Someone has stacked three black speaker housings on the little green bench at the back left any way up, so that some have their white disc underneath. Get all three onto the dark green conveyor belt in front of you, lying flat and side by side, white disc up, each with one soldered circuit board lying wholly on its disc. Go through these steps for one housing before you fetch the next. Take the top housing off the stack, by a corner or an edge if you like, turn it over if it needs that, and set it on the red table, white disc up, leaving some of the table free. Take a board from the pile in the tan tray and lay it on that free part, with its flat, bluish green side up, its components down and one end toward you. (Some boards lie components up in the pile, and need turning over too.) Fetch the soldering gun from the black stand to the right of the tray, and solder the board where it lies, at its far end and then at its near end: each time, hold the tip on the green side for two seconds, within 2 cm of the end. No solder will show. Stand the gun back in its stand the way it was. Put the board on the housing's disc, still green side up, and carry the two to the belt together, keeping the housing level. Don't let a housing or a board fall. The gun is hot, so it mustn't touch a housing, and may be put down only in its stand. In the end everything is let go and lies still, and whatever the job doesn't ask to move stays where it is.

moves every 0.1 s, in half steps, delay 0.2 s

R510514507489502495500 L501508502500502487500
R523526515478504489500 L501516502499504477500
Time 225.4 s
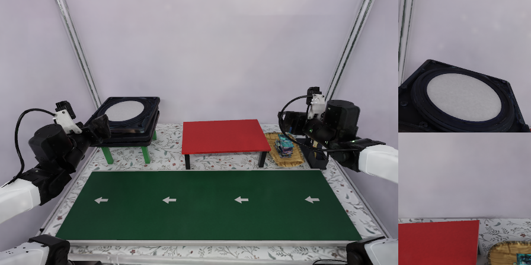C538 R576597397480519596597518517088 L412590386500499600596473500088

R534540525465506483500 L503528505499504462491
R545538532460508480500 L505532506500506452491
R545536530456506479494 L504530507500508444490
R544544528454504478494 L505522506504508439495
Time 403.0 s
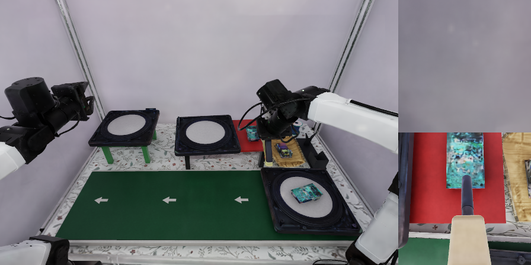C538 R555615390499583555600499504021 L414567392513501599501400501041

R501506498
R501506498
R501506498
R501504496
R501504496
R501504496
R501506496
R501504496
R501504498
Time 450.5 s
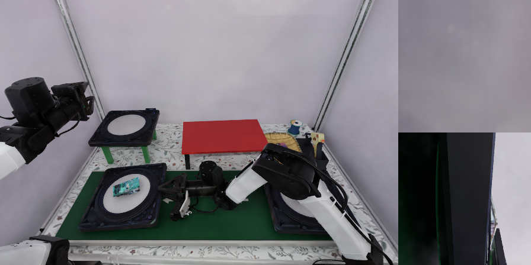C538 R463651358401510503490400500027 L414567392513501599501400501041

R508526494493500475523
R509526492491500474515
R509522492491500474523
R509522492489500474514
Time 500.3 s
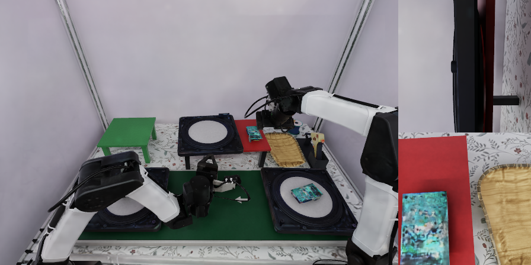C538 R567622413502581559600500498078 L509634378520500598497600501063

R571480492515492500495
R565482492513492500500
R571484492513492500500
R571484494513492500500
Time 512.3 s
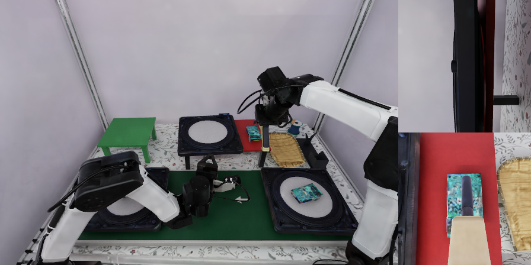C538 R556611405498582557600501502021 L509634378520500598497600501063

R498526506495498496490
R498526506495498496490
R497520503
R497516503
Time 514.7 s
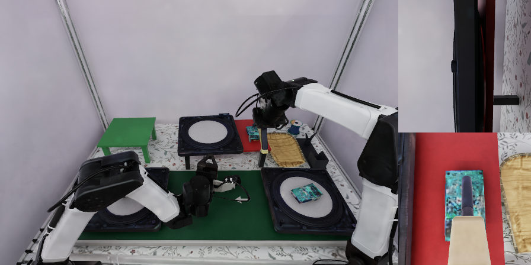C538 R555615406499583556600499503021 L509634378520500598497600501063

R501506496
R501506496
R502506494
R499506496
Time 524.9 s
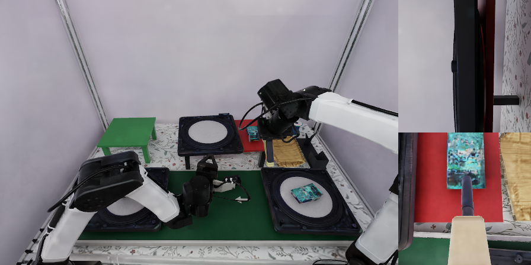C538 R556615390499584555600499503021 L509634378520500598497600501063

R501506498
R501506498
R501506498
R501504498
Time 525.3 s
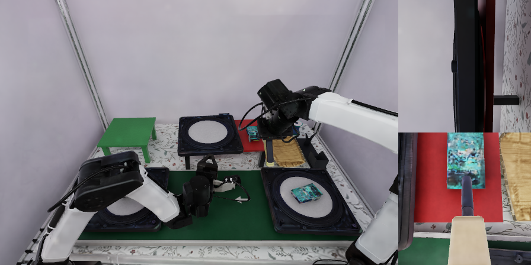C538 R556615390499584555600499503021 L509634378520500598497600501063

R501504498
R501504498
R501504498
R501504498
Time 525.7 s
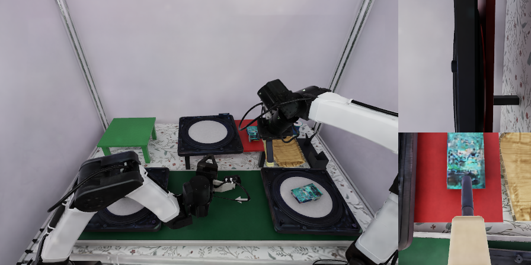C538 R556615390499584555600499503021 L509634378520500598497600501063

R501504498
R501504498
R501504498
R501504498
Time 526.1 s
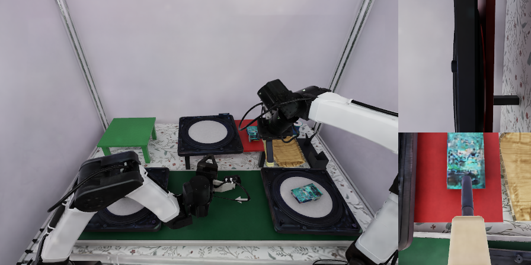C538 R556615390499584555600499503021 L509634378520500598497600501063

R501504498
R501504498
R502504499
R501504498
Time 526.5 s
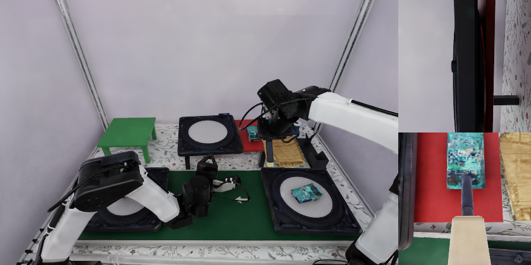C538 R556615390499584555600499503021 L509634378520500598497600501063

R501504498
R503488505506500502490
R503472509511500503490
R504458514519500506490
R505444518525500507490
R505444518523500507490
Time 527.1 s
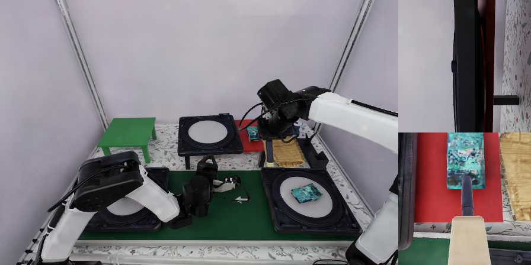C538 R556615390499583555600499503021 L509634378520500598497600501063

R503444518521500506490
R504444516521500506490
R502444515521500506490
R502444515521500506490
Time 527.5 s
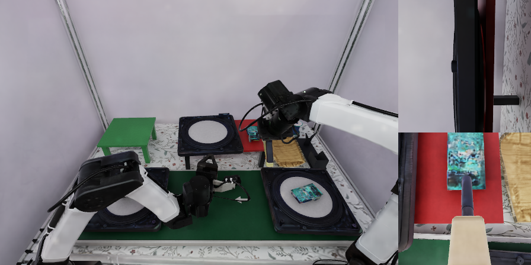C538 R556615390499583556600499503021 L509634378520500598497600501063

R502444515522500504490
R502444513520498504490
R503448511518500503490
R502460509513500504490
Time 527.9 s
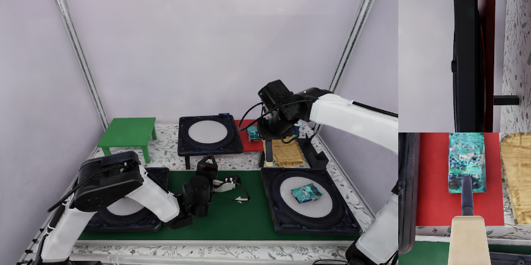C538 R555614391498581558600500503021 L509634378520500598497600501063

R502476509508500502490
R500488508
R500494506
R499494504
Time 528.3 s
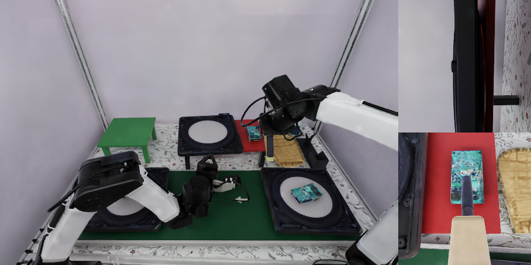C538 R556609391497578563600501504021 L509634378520500598497600501063

R497496503
hold
R498504501
R500506500
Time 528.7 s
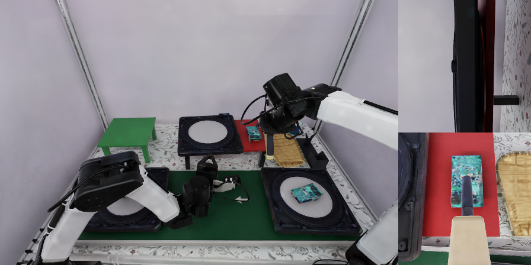C538 R556608392496577564600501504021 L509634378520500598497600501063

R500506500
R500508500
R500508500
R498508499
R514498508
R528490519
R552486530
R566488532498498499490
R573502528496496499490
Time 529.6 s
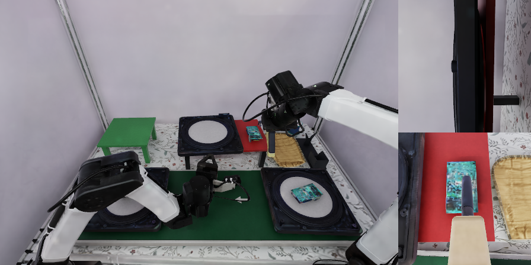C538 R559606395498576565600501502021 L509634378520500598497600501063

R572512526496494499490
R556512521498492501490
R554514522499492502490
R555518525501492502490
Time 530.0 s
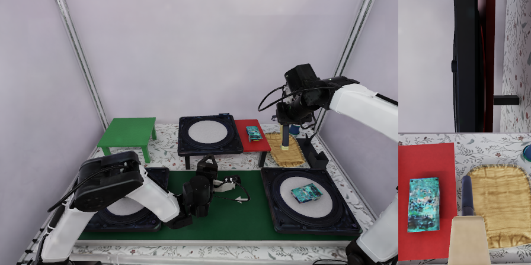C538 R573605400502576565600500497021 L509634378520500598497600501063

R551520524501492502490
R557526527499492502490
R557526527499492502490
R548528527499490502490
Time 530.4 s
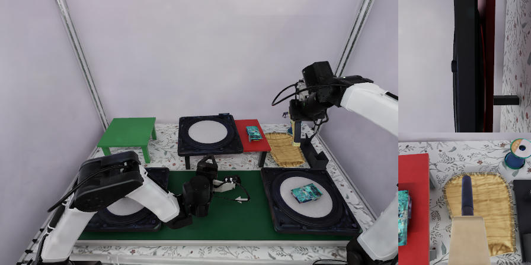C538 R585605405503575566600500495021 L509634378520500598497600501063

R552528530499492502490
R555526533501492502490
R549522531501492504490
R554518535503492503490
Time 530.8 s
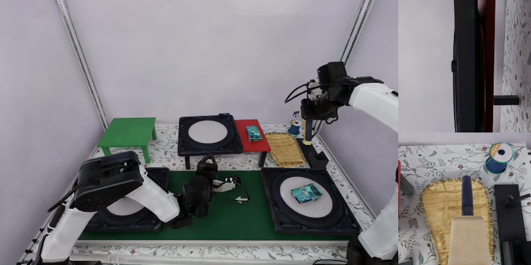C538 R599607409505576565600499493021 L509634378520500598497600501063

R556508537505492504490
R547498539510490503490
R554494541511490503490
R556494542510490503490
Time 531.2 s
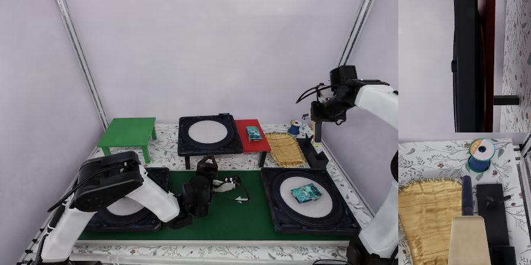C538 R609612412507577563600498491021 L509634378520500598497600501063

R545494538509490505490
R541510537509492505490
R526524531507490504490
R513524525507490504490
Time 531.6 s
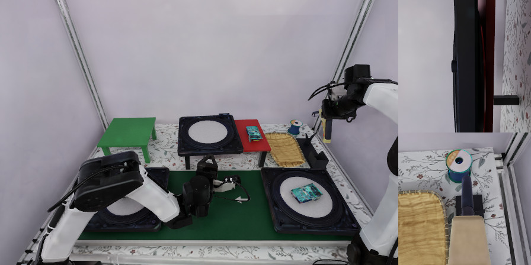C538 R623613418509576565599498489021 L509634378520500598497600501063

R500532521507490504490
R492536514507490504490
R484542510505490506490
R484538506502490507490
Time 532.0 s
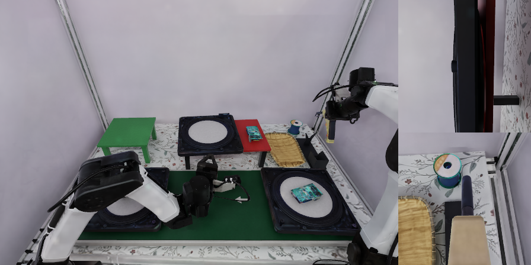C538 R627615420509574566599497490021 L509634378520500598497600501063

R484532506503492505490
R484530504503492505490
R485536502502492507490
R483536501500492506490
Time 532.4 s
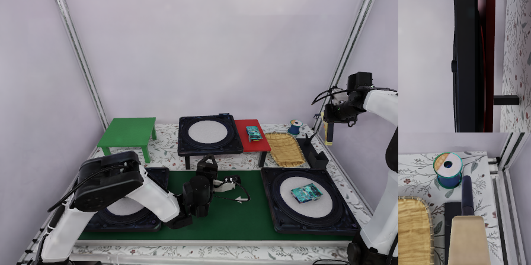C538 R626619421508574567600497491021 L509634378520500598497600501063

R483534501502492507490
R485532502503492505490
R483530501500492506490
R483522501500492506490
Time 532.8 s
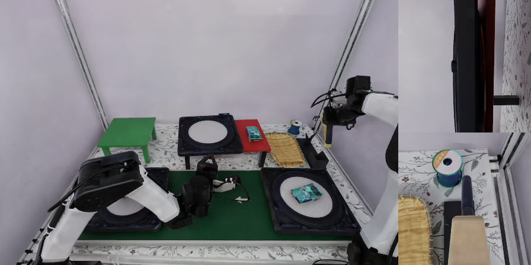C538 R626622421508574567600498491021 L509634378520500598497600501063

R485516502500492506490
R485516502502492507490
R485516502500492506490
R485516500501494504490
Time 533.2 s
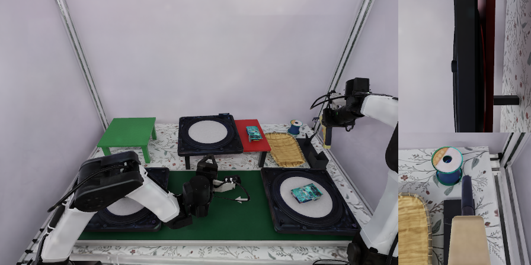C538 R626623421508574567600498491021 L509634378520500598497600501063

R488512498
R492508498
R496500501
R498496501
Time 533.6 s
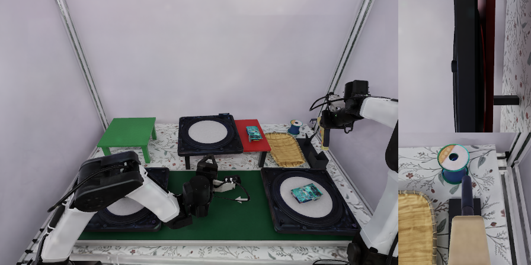C538 R625625421505574567600500494021 L509634378520500598497600501063

R498496499
hold
hold
R501512498
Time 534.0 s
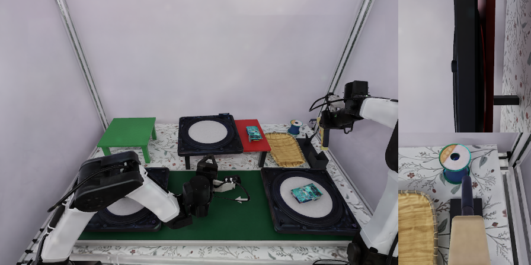C538 R625625421504574568600500494021 L509634378520500598497600501063

R502528499
R501542498
R502544501
R503544505
R504544507
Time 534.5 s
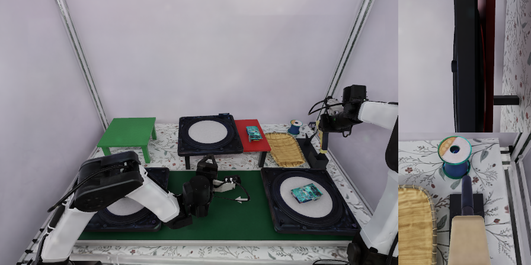C538 R625630420504574567600500494021 L509634378520500598497600501063

R503546509
R504546507
R504530507
R504526507
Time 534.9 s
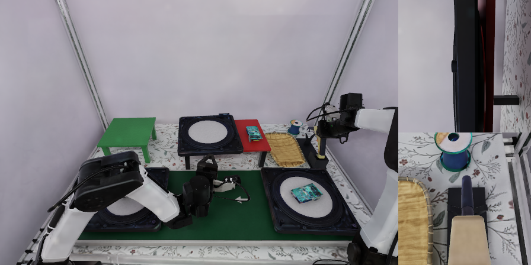C538 R625637420504574567600500494021 L509634378520500598497600501063

R502522509
R502524507
R503524505
R501524502
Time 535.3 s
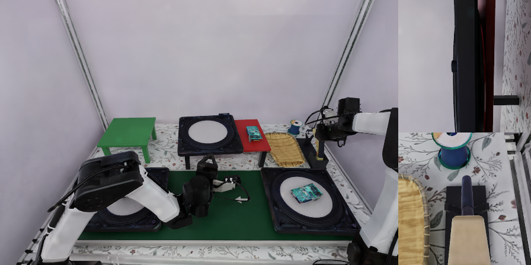C538 R625640420504573568600500494021 L509634378520500598497600501063

R503522503
R501522502
R501526502
R502524501
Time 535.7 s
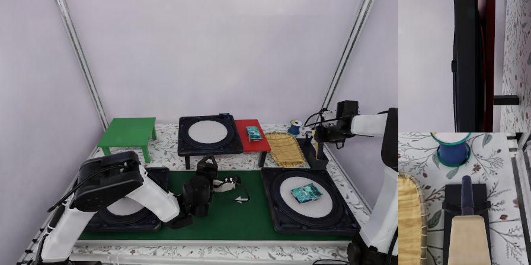C538 R625643421504573568600500494021 L509634378520500598497600501063

R502518501
R502512501
R501508502
R502508501
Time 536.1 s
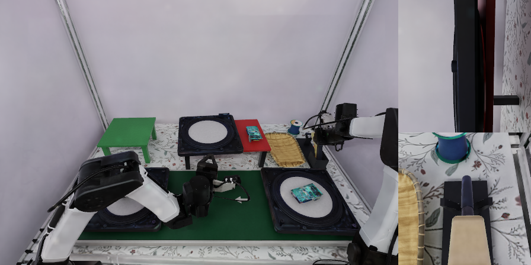C538 R625645421504573568600500494021 L509634378520500598497600501063

R500508500
R501506498
hold
hold
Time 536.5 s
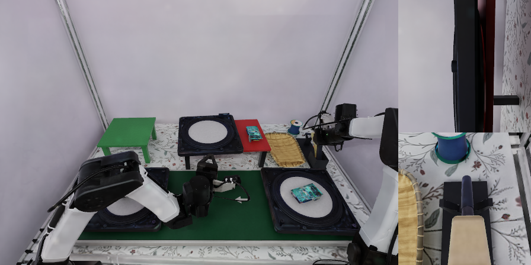C538 R625646421504573568600500494021 L509634378520500598497600501063

hold
hold
R501502498498500501538
R501502498498500501538
R501502498498500501534
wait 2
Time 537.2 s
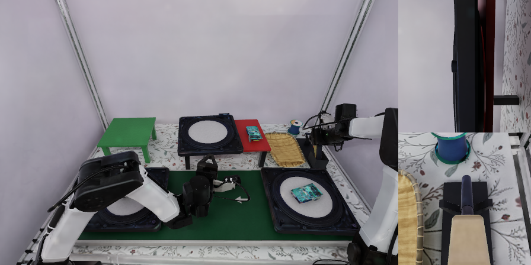C538 R625646421504573568600500494057 L509634378520500598497600501063

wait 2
R499486489
R497468480
R497444470
R494416465
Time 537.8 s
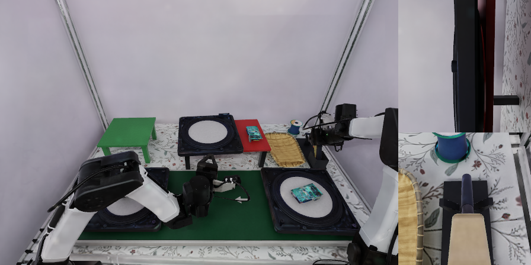C538 R625647420504574567600500494058 L509634378520500598497600501063

R497392461507500498500
R499384460509500498500
R494390458507498498500
R486398456
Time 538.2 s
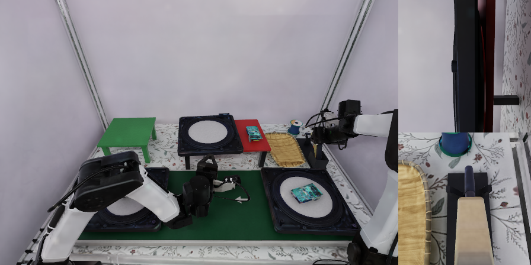C538 R624639416504575566600500494058 L509634378520500598497600501063

R456420464
R429436471502494501500
R431454479
R421466485502498501508
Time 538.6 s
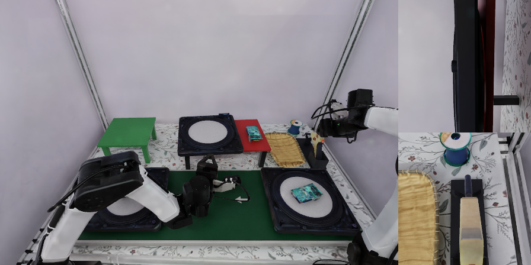C538 R622627411504574568600500494058 L509634378520500598497600501063

R422474487502502501508
R433478486502504501505
R425480486
R425482484502506501500
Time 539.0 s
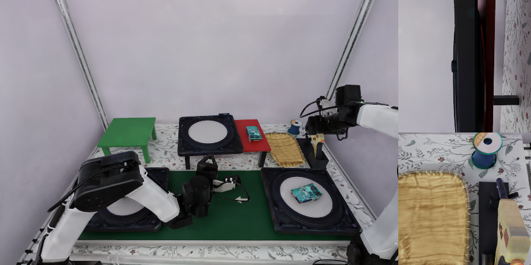C538 R609623411500573568600500500066 L509634378520500598497600501063

R434484482502506501500
R430484483502504501508
R430482483502506501508
R438484484502508501505
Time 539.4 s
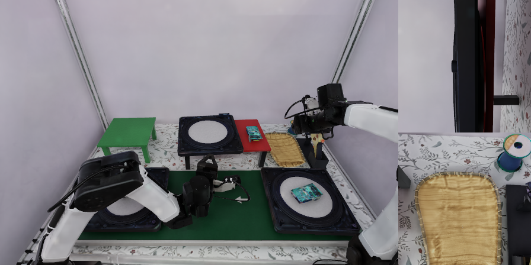C538 R596622411498573569600500503067 L509634378520500598497600501063

R431480486504506501500
R430478490504508499500
R442476493504508499500
R434480497506508500506
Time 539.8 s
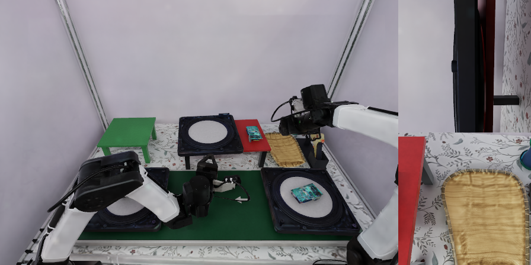C538 R584622409496573568600500505073 L509634378520500598497600501063

R435486501506508500506
R456494501502510499500
R453500505502508501500
R458500506504510501500
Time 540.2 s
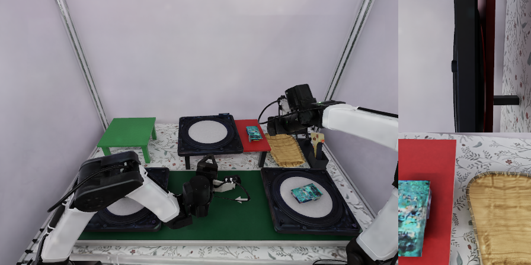C538 R572621408495572569600500507079 L509634378520500598497600501063

R465498504504510499500
R461500503504508499500
R469496507506508500500
R474492511506510500500
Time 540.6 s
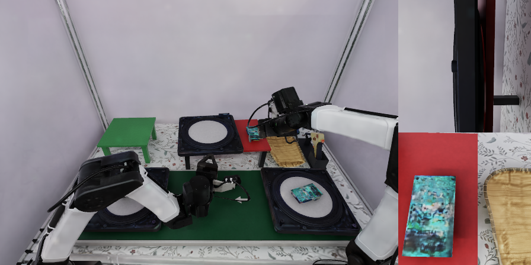C538 R564623407496573568600500507079 L509634378520500598497600501063

R478492510506510502500
R480490511508508502500
R485490508508508502500
R484490510508508500500
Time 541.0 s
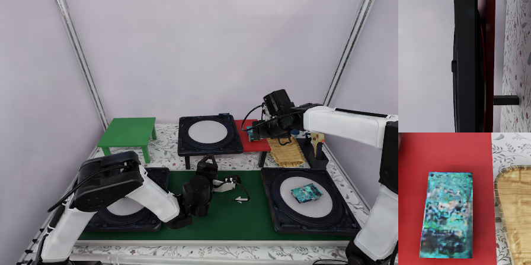C538 R560625408496574567600499506079 L509634378520500598497600501063

R483490509508508500500
R480492511508506500500
R484488512508506500500
R490482514510506503500
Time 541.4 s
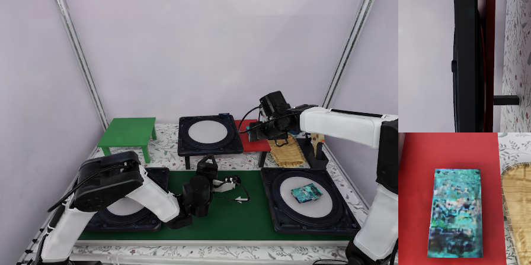C538 R558627407497574567600499506079 L509634378520500598497600501063

R494480513510508503500
R497478511510508503500
R497480511510508501500
R497480511510506501500
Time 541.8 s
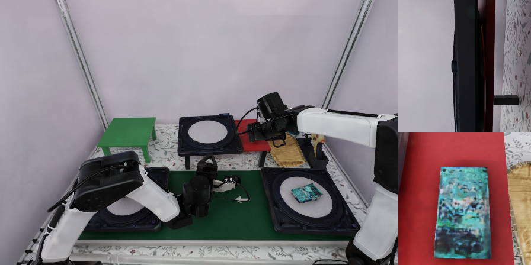C538 R556627407497574567600499506079 L509634378520500598497600501063

R495482509508504500500
R498488508506504502500
R501492504
hold
